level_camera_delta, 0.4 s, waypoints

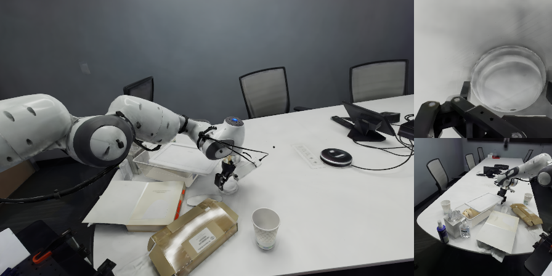R 22 636 721, -12 98 15, -78 0 -62, 88. Camera 653, -6 47 88, 99 12 0

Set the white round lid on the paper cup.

R500500500500500500456
